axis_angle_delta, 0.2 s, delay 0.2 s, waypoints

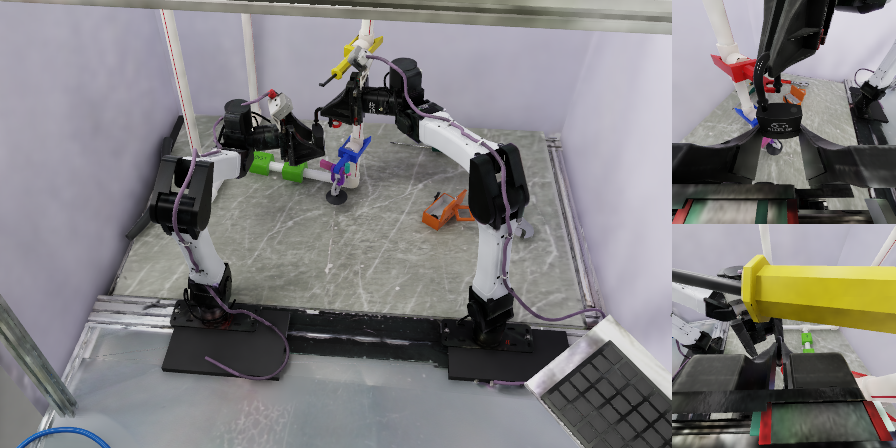R 351 81 347, 16 99 -5, 99 -16 -2, 8. L 336 103 260, 28 -96 0, -96 -28 2, 53. Camera -740 -45 1165, 67 7 -74, 9 -100 -1

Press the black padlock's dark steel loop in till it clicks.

right position: 0.5 -0.4 0.7; rotation: 0.39 -0.75 0.53 2.1; gripper: 0.0
left position: 0.7 -0.5 0.6; rotation: 0.27 -0.68 0.68 1.3; gripper: 1.1
